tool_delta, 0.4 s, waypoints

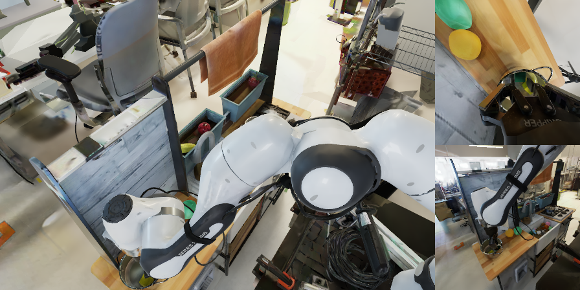R -199 885 316, 5 100 2, 35 0 -94, 37. Camera 933, 0 74 67, 100 0 0

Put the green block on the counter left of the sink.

R499502516499500500501
